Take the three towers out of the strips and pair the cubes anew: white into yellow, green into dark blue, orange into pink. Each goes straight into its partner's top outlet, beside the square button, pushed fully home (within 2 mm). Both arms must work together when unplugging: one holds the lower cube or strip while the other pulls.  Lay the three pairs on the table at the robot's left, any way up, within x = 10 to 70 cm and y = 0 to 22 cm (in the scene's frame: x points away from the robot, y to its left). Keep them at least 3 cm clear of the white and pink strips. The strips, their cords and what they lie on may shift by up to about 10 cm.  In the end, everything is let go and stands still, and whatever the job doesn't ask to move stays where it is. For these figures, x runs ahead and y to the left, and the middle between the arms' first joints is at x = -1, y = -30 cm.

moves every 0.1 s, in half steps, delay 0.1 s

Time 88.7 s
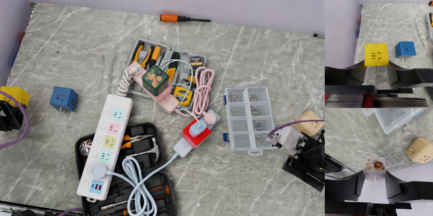C572 R596674263501600500554499584058 L388674312514543589599499486061

R500504500
R500504502
R500504502
R500504500
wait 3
R488492514505506503490 L516494501501504492490
R478482526511512506490 L533488503501506482490
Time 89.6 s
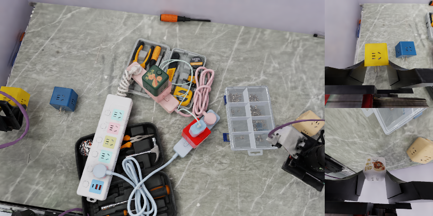C572 R596674263501600500555499584058 L388674312514543589599499485061

R461468545520522509490 L559480503499510470490
R447454559526530512490 L582474503497514458490
R449460551524526512490 L575480502496512460490
R446456551525530516490 L583482499493514457490
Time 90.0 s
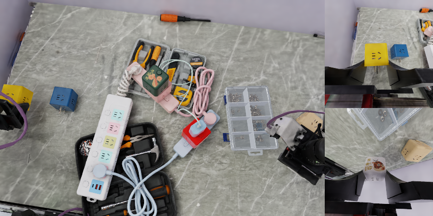C572 R593672267501600505560495580058 L391671312518540590598493483061

R441452550527534518490 L585484496490512453490
R449452547525530516490 L576486496491512455490
R440448554530532520490 L580484495488512453490
R439444559532534521490 L580482495488512451490
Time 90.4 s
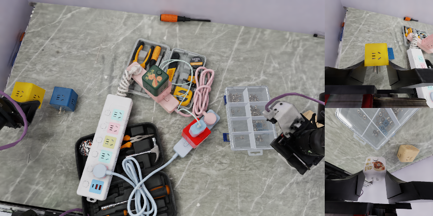C572 R585667274497599515572492569058 L403667313532535588594474477061

R446448553530530520490 L570484497489512459490
R443442558532528521490 L564482496490512463490
R441442558532528521490 L556482497491510467490
R444442554530526521490 L558478497490510465490
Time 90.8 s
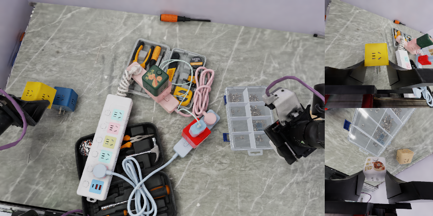C572 R578663280494597523582492557058 L411666312542533585587457474061

R446444551530524521490 L562474496490512463490
R442442554530526525490 L570468495487514456490
R435438559533528529490 L578464493484516450490
R422428567536530535490 L576464494482518452490
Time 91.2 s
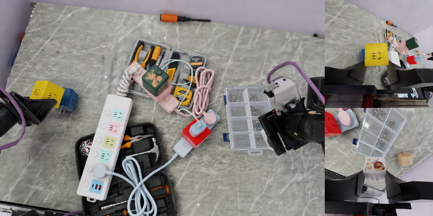C572 R572659284491595530588494547058 L417663312549530582579446473061

R415422573539532538490 L570466493480516455490
R429430562534526533490 L550476496484512466490
R434434557532524533490 L542478499485510468490
R438434555530524534490 L538478500485510470490
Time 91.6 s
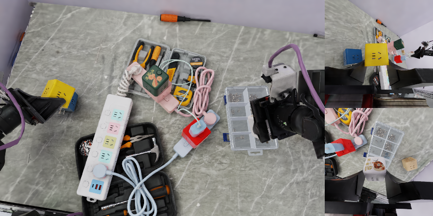C572 R561654292484590541595502532058 L427658310560524576564429472061

R438434555529522532490 L551472500480516465490
R438432555529518532490 L561468498475518459490
R431428560532520535490 L562464498473520458490
R425424565531522542490 L559456501475520457490
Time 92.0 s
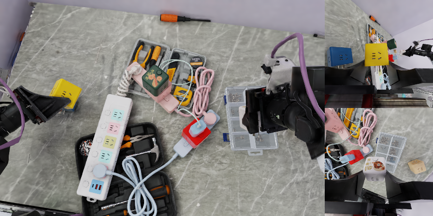C572 R554651296480586547597511521058 L434655309568520571551418475061

R414420569532524547490 L549454504478518463490
R407416574533526551490 L542456507480516467490
R427428563529518542490 L530464509486512478490
R434432557527516540490 L534460509484516474490
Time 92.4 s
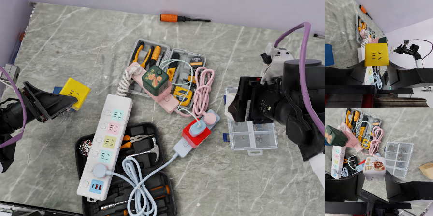C572 R546647301474580555597523511058 L440652307575516564536409480061

R440436556525514539490 L542456507479520471490
R440438554525514539490 L549450504476522467490
R436440553524512537490 L551448502476524467490
R428438554523512543490 L544450499477522471490
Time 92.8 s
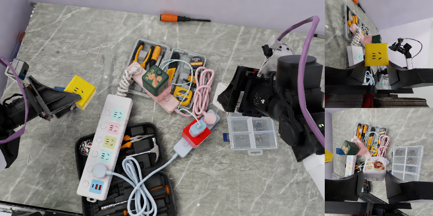C572 R537643306469572562592538502058 L446647307582510556522404486061

R422436557522514549490 L539450502480520475490
R414434559521516555490 L542446497479524473490
R412434559522516559490 L549440492477528471490
R419436552521514557490 L549442490477528473490
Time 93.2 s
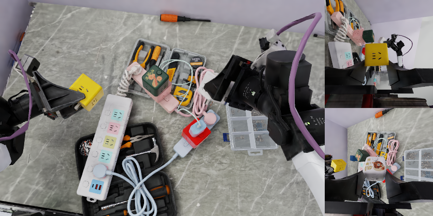C572 R530640310464565567586552496058 L451642305587505548511401492061

R426442544521512553490 L545444489480526477490
R437450537518510548490 L547442490483526481490
R443452534515508544490 L554442493483526481490
R438450532516506548490 L561452504485520484490
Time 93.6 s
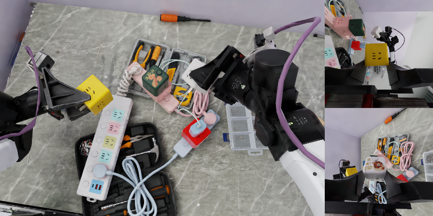C572 R519635316457553573570570490058 L458634301594498533498400500061

R434448533517506554490 L567462513486512488490
R428450530516506560490 L546474521489504492490
R425448526515506565490 L527482526491498495490
R429442524515506566490 L509490533491492495490
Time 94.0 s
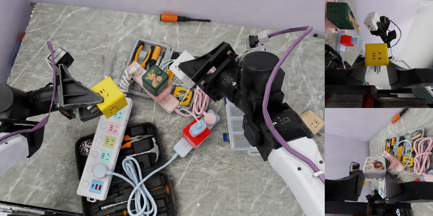C572 R511634320452544576554583486058 L467630297598495521494400503061

R432436519517504568490 L505494534491490497490
R452436514519502552490 L505494534491490497490
R457440511520500549490 L505494534493490497490
R461442506519500543490 L505496530493492497490
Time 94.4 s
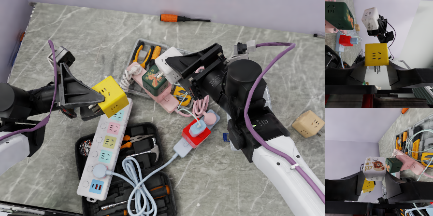C572 R504634322447534578533593482058 L468629298597494522493400504061

R460448504519500543490 L503502520491494497490
R466454502518498534490 L502504510494496499490
R473460498516498526490
R482462499518498521490
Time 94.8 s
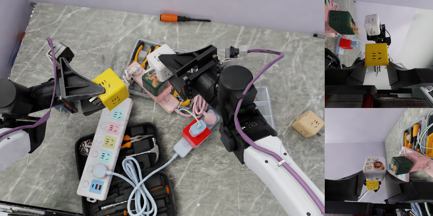C572 R498632323443524579517597482058 L467629302596494527492401507061

R483466497519498517490 L503498495
R481472495517498516490 L503498493
R481478493517498516490 L501498494
R485474494516498514490 L499498496
